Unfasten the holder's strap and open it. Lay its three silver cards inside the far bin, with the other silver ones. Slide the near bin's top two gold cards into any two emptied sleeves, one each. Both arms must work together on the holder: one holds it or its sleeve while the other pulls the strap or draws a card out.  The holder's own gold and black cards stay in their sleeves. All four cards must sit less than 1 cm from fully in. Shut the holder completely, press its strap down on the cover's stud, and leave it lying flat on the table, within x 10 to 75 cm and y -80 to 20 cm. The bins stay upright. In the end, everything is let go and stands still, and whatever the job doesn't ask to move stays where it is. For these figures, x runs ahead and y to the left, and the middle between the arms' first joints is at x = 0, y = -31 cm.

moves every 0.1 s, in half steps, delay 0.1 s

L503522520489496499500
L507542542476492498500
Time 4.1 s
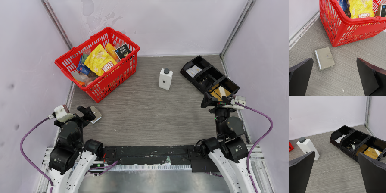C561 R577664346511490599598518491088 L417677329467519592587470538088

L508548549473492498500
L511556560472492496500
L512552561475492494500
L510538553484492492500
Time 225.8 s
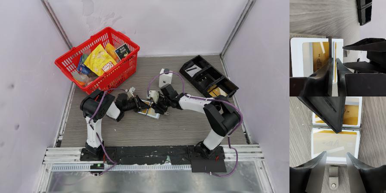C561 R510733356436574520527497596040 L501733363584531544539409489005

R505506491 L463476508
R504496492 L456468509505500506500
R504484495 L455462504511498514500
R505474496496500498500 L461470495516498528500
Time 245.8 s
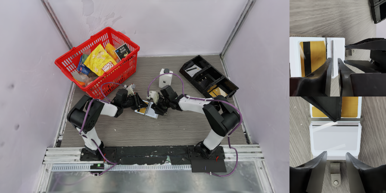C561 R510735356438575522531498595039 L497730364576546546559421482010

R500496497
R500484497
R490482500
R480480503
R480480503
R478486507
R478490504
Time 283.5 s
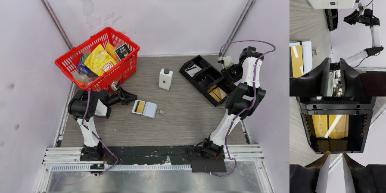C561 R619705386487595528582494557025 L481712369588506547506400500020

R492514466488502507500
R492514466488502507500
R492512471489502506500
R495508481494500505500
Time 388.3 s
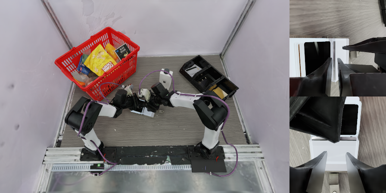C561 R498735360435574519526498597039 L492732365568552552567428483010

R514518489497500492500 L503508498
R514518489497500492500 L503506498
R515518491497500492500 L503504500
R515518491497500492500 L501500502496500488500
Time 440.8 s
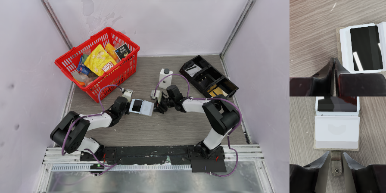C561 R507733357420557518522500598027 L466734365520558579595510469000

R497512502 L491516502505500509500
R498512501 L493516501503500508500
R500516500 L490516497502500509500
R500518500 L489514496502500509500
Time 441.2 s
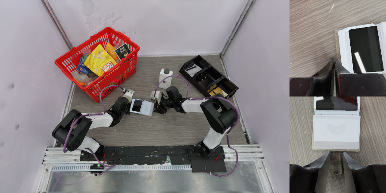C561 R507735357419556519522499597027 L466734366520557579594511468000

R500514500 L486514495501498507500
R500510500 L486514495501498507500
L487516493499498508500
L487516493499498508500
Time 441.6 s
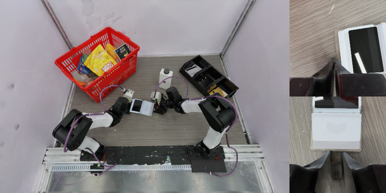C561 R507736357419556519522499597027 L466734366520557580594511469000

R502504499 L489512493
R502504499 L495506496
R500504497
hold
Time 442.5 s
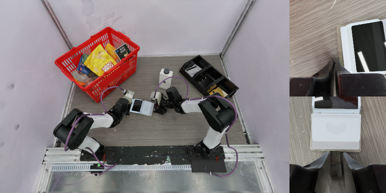C561 R507736358419555519522499597027 L465736365517558580594515469000

R500506497 L519500498
R502508496 L518496501
R504508495 L520496500
R504508495 L517496502498498494500
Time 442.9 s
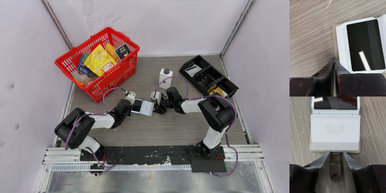C561 R506736358419555520522498597027 L467737364517557580593517468000

R504508495 L515496503498498494500
R504508495 L515488503497500492500
R504506495 L515480503497500492500
R504506495 L517472502497500492500
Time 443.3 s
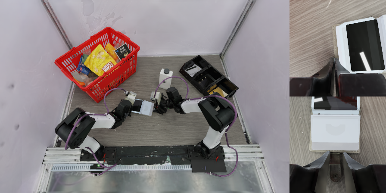C561 R506736358419555520522498597027 L467737364516557581593518469000

R504506495 L517464502497500492500
R504506495 L522454503498500491500
R504506495 L525446503499500493500
R504506495 L530442502499500493500
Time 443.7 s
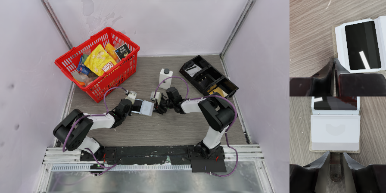C561 R506736358419555520522498597027 L468734364516558580593517468000

R504506495 L530442500
R504506495 L520456500499496496500
R504506495 L519460498498496497500
R504506495 L518466497498494497500
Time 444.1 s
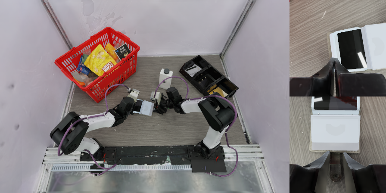C561 R506736358419555520522498597027 L472728363519557580593516467000

R504506495 L522464498499494496500
R504506495 L518464501501494494500
R505506496 L515466503501494494500
R504506495 L512468503501494494500
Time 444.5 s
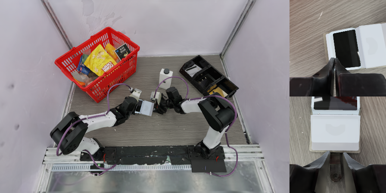C561 R506736358419555520522498597027 L475727362518558579593517466000

R504506495 L517466502501494494500
R504506495 L520464503501496494500
R504506495 L518466504501496494500
R504506495 L512470506501494494500
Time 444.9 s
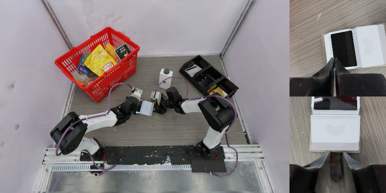C561 R506736358419555520522498597027 L477725362518558579593516466000

R504506495 L508476504501494494500
R504506495 L506478505501494494500
R504506495 L505478506501496494500
R504506495 L505478506502496496500
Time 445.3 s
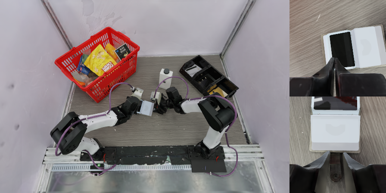C561 R506736358419555520522498597027 L478724362518558579593516467000

R504506495 L505478506502496496500
R504506495 L505480506502496496500
R504506495 L502486503
R504506495 L500492500
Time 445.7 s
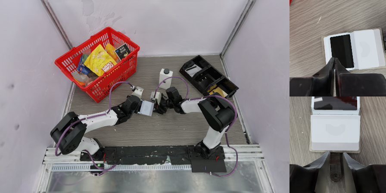C561 R506736358419555520522498597027 L478722363518558580594515468000

R504506495 L499496498
R504506495
R504506495
R504506495
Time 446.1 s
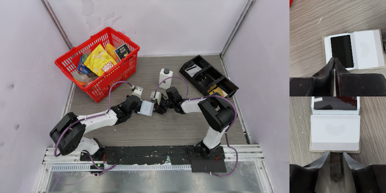C561 R506736358419555520522498597027 L478722362517558580594515469000

R504506495
R504506495 L472510506
R504506495 L446518512
R504506495 L447520510
R504506495 L442540510
R504506495 L458550505498508501500
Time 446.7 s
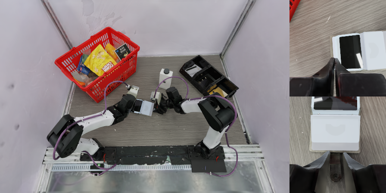C561 R506736358419555520522498597027 L472722364515557581595514472000

R505506496 L468550502497510500500
R504506495 L476550501497510500500
R504506495 L490546503500510500500
R504506495 L493552501500510500500
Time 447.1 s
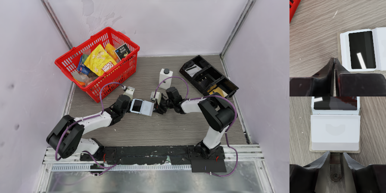C561 R506736358419555520522498597027 L466726365515557581595514472000

R505506496 L490554497497508502500
R504506495 L490542497498508501500
R504506495 L494532499500506500500
R504506495 L498532497500506500500
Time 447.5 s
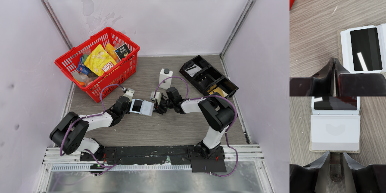C561 R506736358419555520522498597027 L466731366516557581595514471000

R504506495 L496536495498506501500
R504506495 L495540491496506501500
R504506495 L495540491496506501500
R504506495 L495538491496506501500
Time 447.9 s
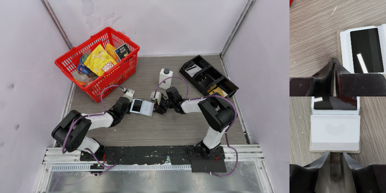C561 R506736358419555520522498597027 L466733366517556581595514471000

R504506495 L494534492497506502500
R504506495 L494528492497504502500
R504506495 L494524492497504502500
R504506495 L493524491497504502500
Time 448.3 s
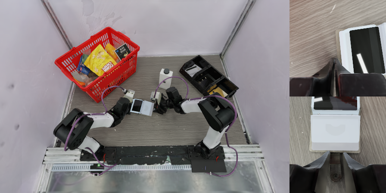C561 R506736358419555520522498597027 L466734366517556581595514470000

R504506495 L493524491495504504500
R504506495 L491526489495504504500
R504506495 L493524491495504504500
R504506495 L494514492
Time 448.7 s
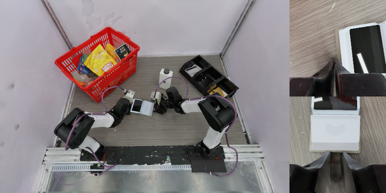C561 R506736358419555520522498597027 L466737365517557580594514470000

R504506495 L498506497
R504506495 L496506495
R504506495 L496506495
R504506495 L496506495
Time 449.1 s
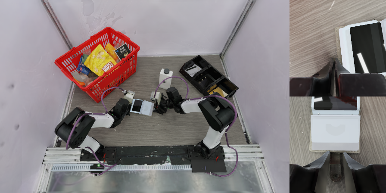C561 R506736358419555520522498597027 L466737366518556581594514469000

R504506495 L498506494
R504506495 L498506494
R504506495 L496506495
R504506495 L496506495
R505506496 L496506495
R504506495 L496506495
R504506495 L496506495
R504506495 L498506494
R504506495 L496506495
R504506495 L498506497
R504506495 L498506497
R504506495 L498506497
R504506495 L498506497
R504506495 L498506497
R504506495 L498504497
R504506495 L504504495
R504506495 L508504494
R504506495 L512504493
R504506495 L517504492
R504506495 L519502493
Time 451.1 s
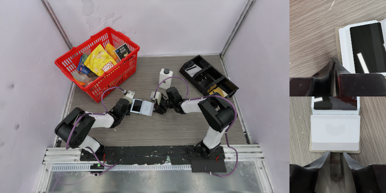C561 R506736358419555520522498597027 L466737366518556581594515469000

R504506495 L524502492
R504506495 L522502493
R504506495 L521502494
R504506495 L519502495495502496500
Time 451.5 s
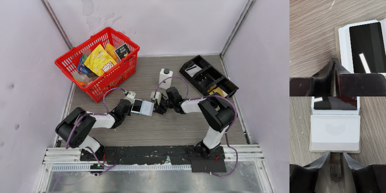C561 R506736358419555520522498597027 L466737365515556582594517471000

R505506496 L520502497496504495500
R504506495 L519502495495504496500
R504506495 L519502495496504495500
R504506495 L520502497496504495500
R504506495 L520502497496504495500
R504506495 L520502497496504495500
R504506495 L519502495496504495500
R504506495 L525502496496504495500
R504506495 L531500494496504495500
R504506495 L535500493496504495500
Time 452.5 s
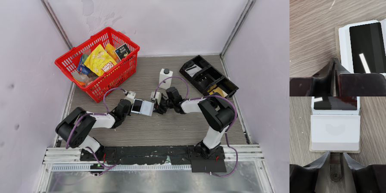C561 R506736358419555520522498597027 L466737365515556582594517471000

R505506496 L539500492496504495500
R504506495 L535498493495504494500
R504506495 L534496494495504494500
R504506495 L534494494494506492500
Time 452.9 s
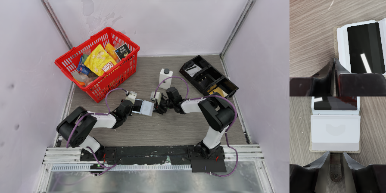C561 R506736358419555520522498597027 L467737365513556582594519472000

R504506495 L534492494495506491500
R504506495 L534490494495508491500
R505506496 L532490496495508491500
R504506495 L534486494498508491500
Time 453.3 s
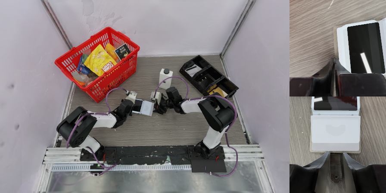C561 R506736358419555520522498597027 L467737365512557581594519473000

R504506495 L534482494498508491500
R504506495 L532478496498508491500
R504506495 L530476497498506491500
R504506495 L532468498500506490500
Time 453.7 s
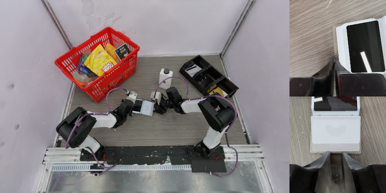C561 R506736358419555520522498597027 L467737364513558580594519472000

R504506495 L532462503501506489500
R504506495 L532454506503506488500
R504506495 L533448510506504488500
R504506495 L534448514507504487500
